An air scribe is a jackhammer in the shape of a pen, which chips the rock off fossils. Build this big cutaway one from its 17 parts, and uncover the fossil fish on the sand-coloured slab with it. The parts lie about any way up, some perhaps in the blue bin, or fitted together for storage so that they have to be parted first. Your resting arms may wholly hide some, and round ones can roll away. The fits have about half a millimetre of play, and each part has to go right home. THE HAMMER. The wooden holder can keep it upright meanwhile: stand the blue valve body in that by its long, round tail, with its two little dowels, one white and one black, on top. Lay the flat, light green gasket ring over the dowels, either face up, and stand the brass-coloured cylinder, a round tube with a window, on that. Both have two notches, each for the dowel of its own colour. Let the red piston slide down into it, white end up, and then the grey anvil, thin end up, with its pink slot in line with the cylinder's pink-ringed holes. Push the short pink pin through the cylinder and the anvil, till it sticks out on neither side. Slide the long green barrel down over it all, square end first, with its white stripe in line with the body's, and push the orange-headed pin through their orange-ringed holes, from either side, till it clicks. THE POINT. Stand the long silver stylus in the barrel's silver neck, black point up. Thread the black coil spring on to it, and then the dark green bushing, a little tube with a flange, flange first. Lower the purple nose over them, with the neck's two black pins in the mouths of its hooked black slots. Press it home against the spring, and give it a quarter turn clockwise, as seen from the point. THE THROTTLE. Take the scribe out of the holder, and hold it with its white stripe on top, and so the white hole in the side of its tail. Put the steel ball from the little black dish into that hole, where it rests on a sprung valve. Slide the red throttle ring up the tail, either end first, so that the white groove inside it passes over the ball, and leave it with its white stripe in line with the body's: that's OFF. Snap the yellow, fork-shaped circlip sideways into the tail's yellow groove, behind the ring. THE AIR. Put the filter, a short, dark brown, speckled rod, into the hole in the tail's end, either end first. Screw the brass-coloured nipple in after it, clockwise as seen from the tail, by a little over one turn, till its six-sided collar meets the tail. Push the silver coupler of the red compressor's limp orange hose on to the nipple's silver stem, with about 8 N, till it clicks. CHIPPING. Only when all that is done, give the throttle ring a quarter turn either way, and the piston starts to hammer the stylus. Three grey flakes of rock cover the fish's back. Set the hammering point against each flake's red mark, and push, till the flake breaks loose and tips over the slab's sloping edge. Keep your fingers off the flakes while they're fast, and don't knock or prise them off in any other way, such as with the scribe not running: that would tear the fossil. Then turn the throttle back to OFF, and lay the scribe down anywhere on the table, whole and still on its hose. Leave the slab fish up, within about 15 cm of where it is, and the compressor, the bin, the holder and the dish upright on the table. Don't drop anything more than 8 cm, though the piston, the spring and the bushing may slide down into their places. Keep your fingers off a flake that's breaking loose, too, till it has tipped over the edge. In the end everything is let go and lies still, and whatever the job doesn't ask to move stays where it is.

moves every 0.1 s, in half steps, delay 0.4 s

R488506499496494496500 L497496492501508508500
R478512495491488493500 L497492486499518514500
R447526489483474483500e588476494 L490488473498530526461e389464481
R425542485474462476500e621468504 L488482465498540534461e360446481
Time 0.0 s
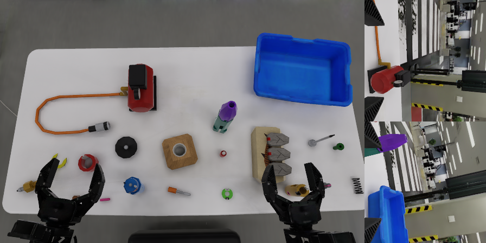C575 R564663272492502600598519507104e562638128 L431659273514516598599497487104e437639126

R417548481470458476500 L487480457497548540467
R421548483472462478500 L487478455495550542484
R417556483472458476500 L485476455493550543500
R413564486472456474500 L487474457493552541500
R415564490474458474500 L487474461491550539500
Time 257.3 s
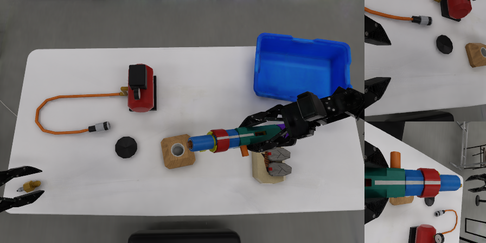C575 R535664282422561484480500598046e591570237 L391688255556579527513524404053e367587177

L449528485484488505500
L457524487486488503500
L465518490488492503500
L473516490490494503500
L484510493494494500500
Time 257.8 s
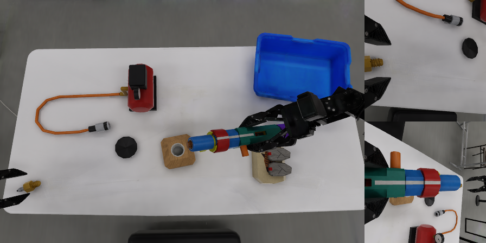C575 R535664282422561484480500598046e591570237 L377695253551583522526510404053e368586184

L486508495494496500500
L486508495
L486508497496496500500
L486510495494494500500
L486508499496496502500
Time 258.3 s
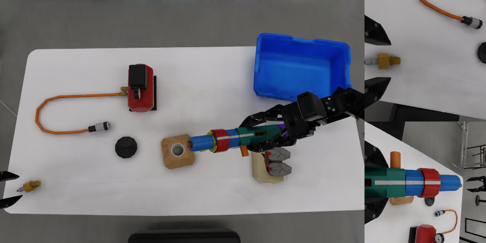C575 R535664282422561484480500598046e591570237 L371698251549585519531504405053e369587189

L488506499496498502500
L494504500
hold
hold
hold
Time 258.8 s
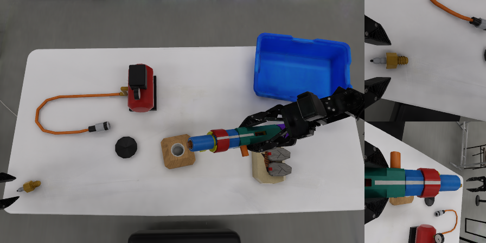C575 R535664282422561484480500598046e591570237 L368699250547586517534500406053e370588191

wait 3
L504508502
L508516503
L516526505
L516530505500498500500
L516528501
L510520499
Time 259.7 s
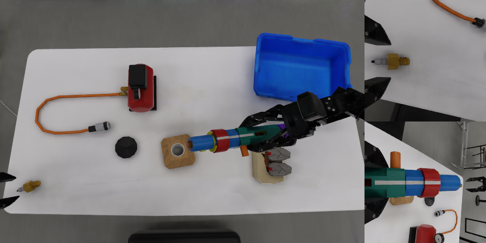C575 R535664282422561484480500598046e591570237 L368701251547587517534500406053e370588193

L510516501
L508514501
L508512501
L508512501
L508512501
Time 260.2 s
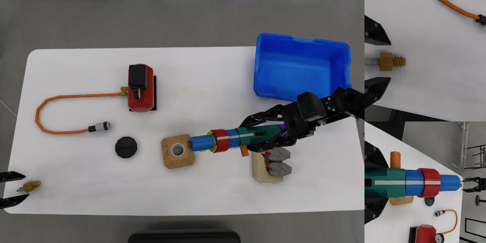C575 R535664282422561484480500598046e591570237 L371707252547587517535500406053e372591197

L506510502
L504506502
L502504500500500500470
L502500500500500500470
L502500500500500500477
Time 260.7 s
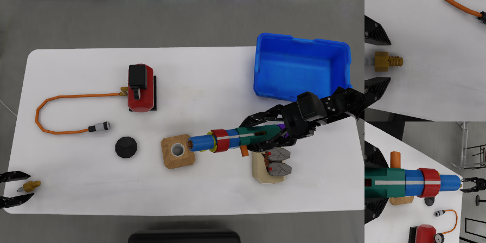C575 R535664282422561484480500598046e591570237 L373710253547587517535500406053e373593199

L500500500502500500491
L498500500500500500491
L500500498500500500491
hold
hold
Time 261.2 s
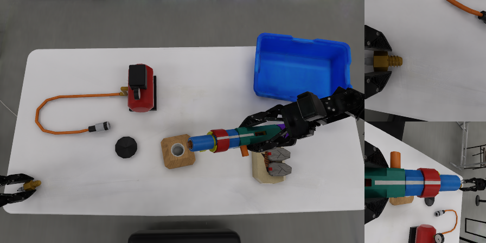C575 R535664282422561484480500598046e591570237 L374711253547587518535500406033e373594199

hold
hold
L498492500
L498486500
L508470501502500502490
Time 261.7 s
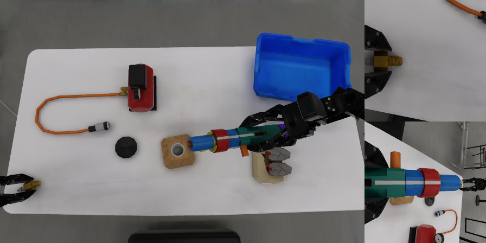C575 R535664282422561484480500598046e591570237 L374711253547587518535500406033e373593199

L516454503506502502490
L537448516518504503490
L553454521526506506490
L582448527537508510490
L596440534547510513490
L615424545555510514490
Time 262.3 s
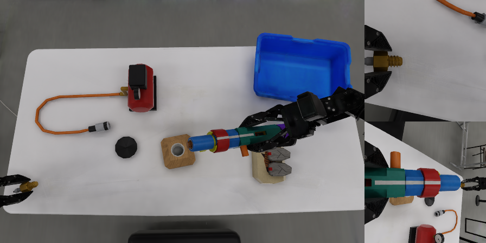C575 R535664282422561484480500598046e591570237 L375705252544587520534504406033e370589190

L619422538557512518490
L626430522555516518490
L625436516553516519490
L621440514551514519490
L615446510547514517490
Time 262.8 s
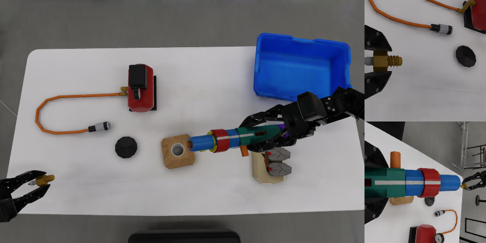C575 R535664282422561484480500598046e591570237 L396692258535580548523543413033e370596156

L613448509545514515490
L613448511545514517490
L607452511541512515490
L599456510537512514490e514558523
L597454512541512513490e534580504
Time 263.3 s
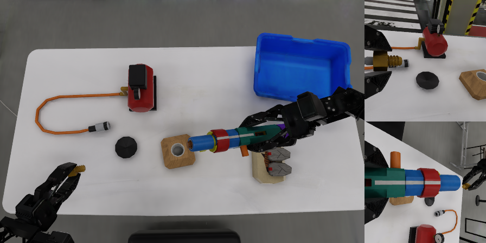C575 R535664282422561484480500598046e591570237 L426674265529551581499584446033e375601146

L599452514543512513490
L609446517547514517490
L616442520551512519490
L613444519551512519490
L607448519547512519490
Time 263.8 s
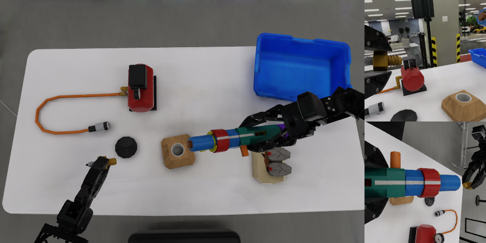C575 R535664282422561484480500598046e591570237 L451660268532521592480597485033e381615151

L601452519545512517490
L601454517543512515490
L569476513525506510490
L541492509510502503490
L516500503
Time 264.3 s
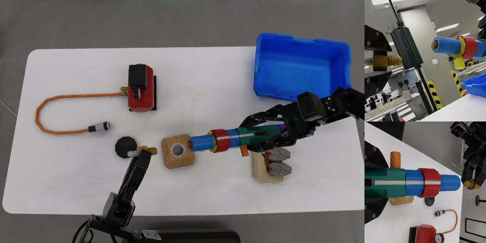C575 R535664282422561484480500598046e591570237 L479645273542485589464588532033e397636154

L506500500
hold
hold
L504502500
L508504499
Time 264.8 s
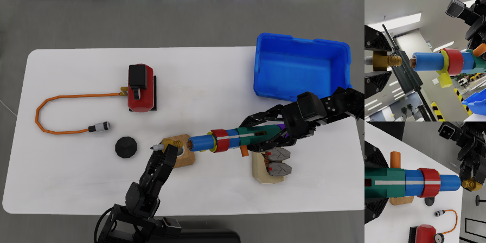C575 R535664282422561484480500598046e591570237 L489642275545477586461582543033e406644158

L512504499
L514504499
L516506501
L516508501
L512508501
L510506501
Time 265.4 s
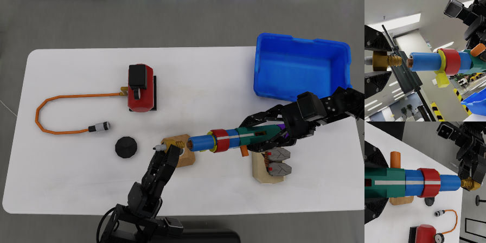C575 R535664282422561484480500598046e591570237 L491643275546476586461581543033e407644158

L510504501
L510504501
L510506501
L510504501
L508504501
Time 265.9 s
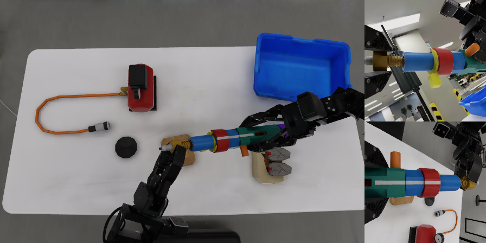C575 R535664282422561484480500598046e591570237 L494644275546476586461581543033e410646159

L508504501
L506502502
hold
hold
hold
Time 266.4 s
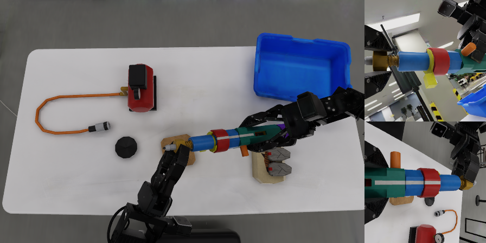C575 R535664282422561484480500598046e591570237 L496645275545476586461581543033e412647159

hold
hold
hold
L502500500
L504500500
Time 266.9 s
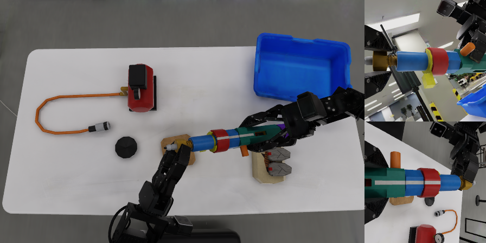C575 R535664282422561484480500598046e591570237 L497645275546476586461581543033e413647159

L506502500504500500490
L508504501506500502490
L506502502516506505490
L504500500528510506490
L502506500533512508490
L502506502535514508490
L502504502539514509490
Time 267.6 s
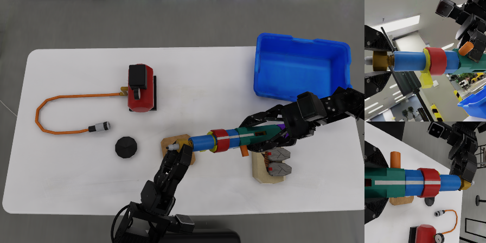C575 R535664282422561484480500598046e591570237 L498645275546473584461579547033e414648161

L502504502539514509490
L502504504527510508490
L500506504516506505490
L502504500508504501490
L502504502
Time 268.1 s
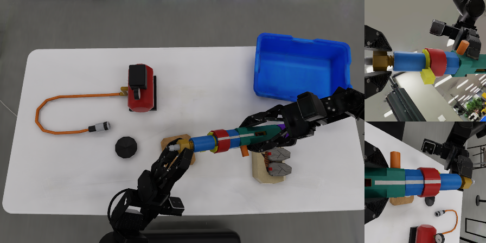C575 R536664282422561484480500598046e591570237 L499645275559449563465554577033e417650169

hold
hold
hold
hold
hold
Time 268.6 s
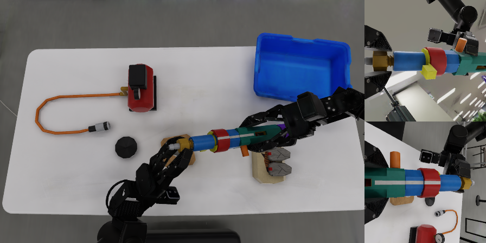C575 R536664282422561484480500598046e591570237 L498645275562446557466547582033e419651173

L502502500498500500516
L502502500498500500516
L498498498502500500513
R504504500 L494498500502498500505
R504504500 L494498502
R504502500 L496498502
R502502500
hold
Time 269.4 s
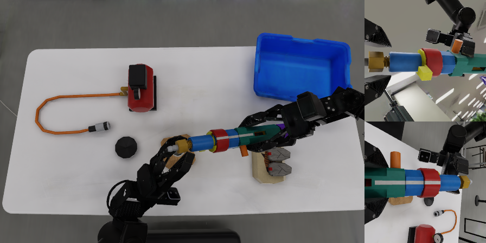C575 R535664282422561484480500598046e591570237 L499646275562446557467547582047e419651173

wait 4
L496504496
L491508491
L481516485494504504500
L473520480490506507500
L475512486477514514500
L484502493463524522500
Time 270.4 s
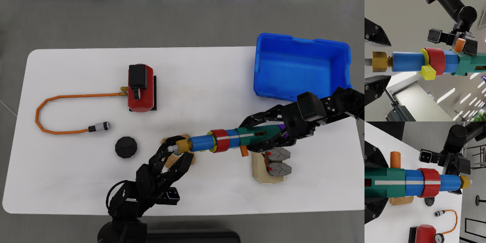C575 R535664282422561484480500598046e591570237 L498646274562446557466547582048e417650173

L488486497464528524500
L494478500466528524500
L494476502466528524500
L492478503468528524500
L492478505466530526500
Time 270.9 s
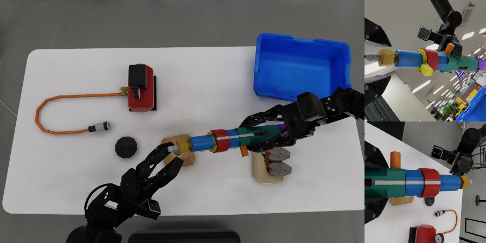C575 R535664282422561484480500598046e591570237 L493650272575468558469560574048e400641172

L490476507462530529500
L489472511466526526500
L491474511469524522500
L493482511479518515500
L497484510487512511500
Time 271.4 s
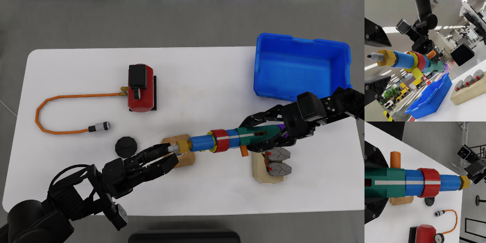C575 R535664282422561484480500598046e591570237 L491648271592506540471577556048e381621184

L498494504492506507500
L500492504
hold
hold
hold
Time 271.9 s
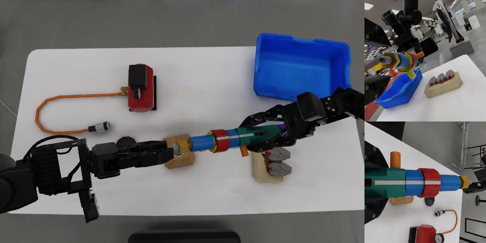C575 R535664282422561484480500598046e591570237 L489645272594528520466583544048e380614198

L516504501
L526506502
L526506502
L518506505
L516506505
L512504503
L510502503
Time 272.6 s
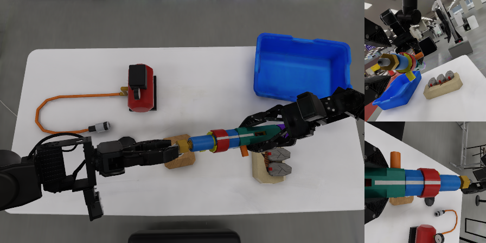C575 R535664282422561484480500598046e591570237 L493645272594528519466583543048e382615200

L510504505
L514504505
L510502505
L504500504500500500471
L500502502500500500471
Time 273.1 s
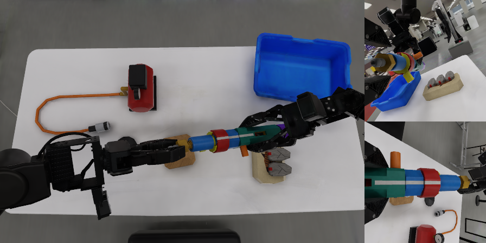C575 R535664282422561484480500598046e591570237 L496646273594528519466583543048e384618201

L500502500500500500478
L502500500500500500489
L502500500500500500489
L502500500500500500489
hold
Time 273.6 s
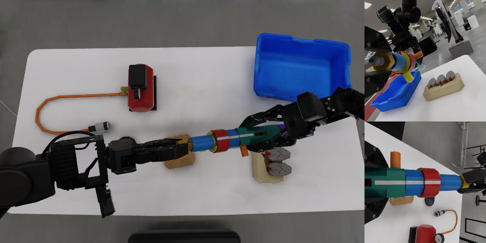C575 R535664282422561484480500598046e591570237 L498647274594528520466583543031e385618202

L500500500
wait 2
L500498500500500502490
L500498500498500504490
L502496498513506511490
L502496500527512516490
L502496500559522520490
L502498500588532522490
L504498496594534522490
L504500494592534520490
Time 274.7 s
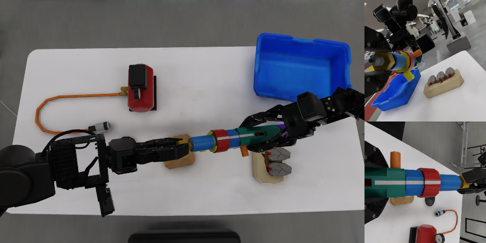C575 R536664282422561484480500598046e591570237 L498647274593532519463578550031e385618203

L502502494596536520490
L502504496599538519490
L504504496598538520490
L502504498598536520490
L502502500573526515490
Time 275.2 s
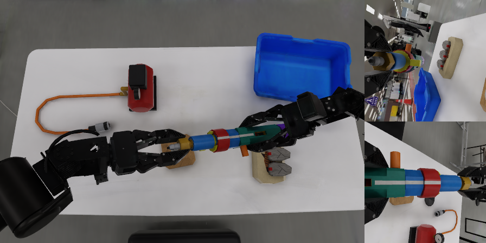C575 R535664282422561484480500598046e591570237 L498646275592535519480498598031e383616200

L502502500547518509490
L500500502522508503490
L500498502
hold
hold
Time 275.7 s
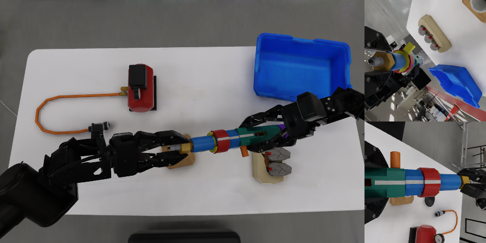C575 R535664281422561484480500598046e591570237 L498647274592535519510433573030e383617199

L500498500500500500514
L500498500500500500514
L500498502500500500511
L498498504
L498498504
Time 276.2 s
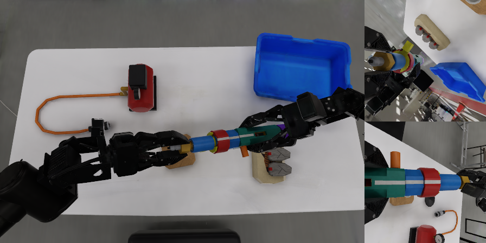C575 R535664281422561484480500598046e591570237 L499647274592535519513429569032e383617199

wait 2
L500500502484492495500
L500500502467486492500
L500502496437476488500
L500500496413468482500
L502498494406466480500
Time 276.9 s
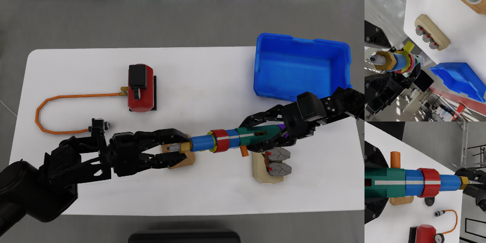C575 R535664282422561484480500598046e591570237 L499647274592534519511430571043e383617199

L502498498404466480500
L502496498411468482500
L500492502417468483500
L500494504413466482500
L500494504408464480500
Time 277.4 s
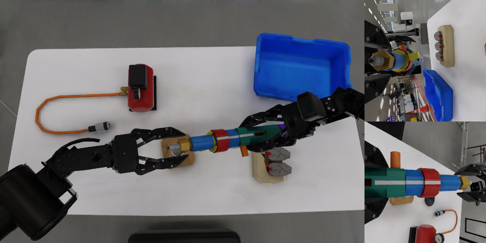C575 R535664282422561484480500598046e591570237 L498648274592535520481494598043e383617199

L498496506406464478500
L496498506404464478500
L496504502402464480500
L500506498401464481500
L502510498398462479500
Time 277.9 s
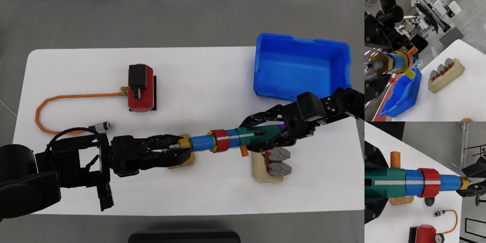C575 R535664282422561484480500598046e591570237 L499647274592535519461571558043e387621202

L502512494402464478500
L501508490445482488500
L501506490486498499500
hold
hold
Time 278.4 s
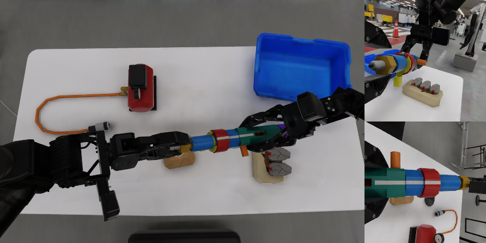C575 R535664282422561484480500598046e591570237 L498646275592534520474590465043e389625201

L502500500463486492500
L502500500427472485500
L502504494411466482500
L502502494404464480500
L501500492406466480500
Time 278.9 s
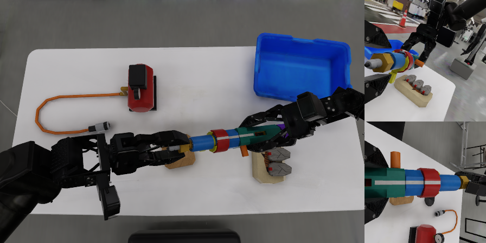C575 R535664282422561484480500598046e591570237 L498646275592535519480582446043e389626198

L502496494406466480500
L502494498431474485500
L502494500457484489500
L500498502480492495476
L498500502494496498476
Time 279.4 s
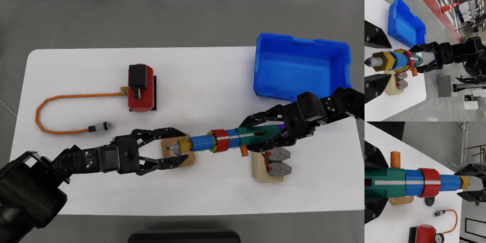C575 R535664282422561484480500598046e591570237 L498647274592535519516512402043e389627194

L500498502500498500482
L502498500500500500488
L502498500500500500488
L502498500500500498488
hold
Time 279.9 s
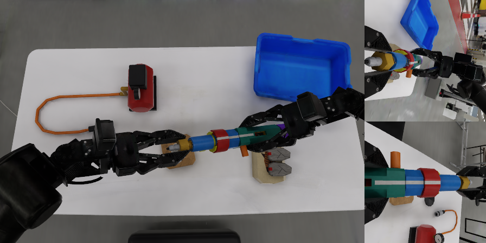C575 R535664282422561484480500598046e591570237 L498647274592535519526483405032e391629195

hold
hold
hold
L502498498512506501490
L502498498522510505490
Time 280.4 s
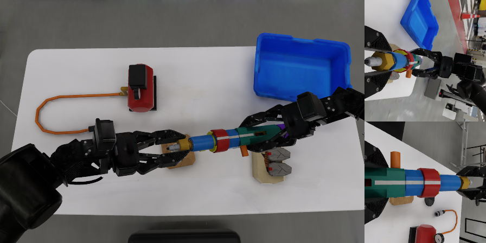C575 R535664282422561484480500598046e591570237 L498647274592534519526483405032e391629195

L502502498543516509490
L502502498561522514490
L502506496571528515490
L500508496577530517490
L500508498579530519490
L500506500579530519490
L500504502575528517490
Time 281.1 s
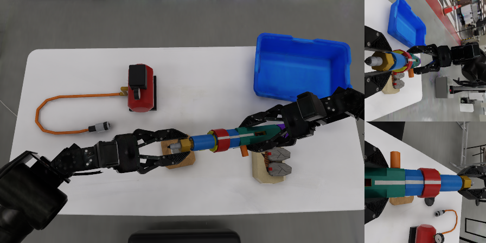C575 R535664282422561484480500598046e591570237 L499645275592534519512523403031e390629194

L500504504571526515490
L500504504575528515490
L500502504579530517490
L498500504579530517490
L498500504581530517490
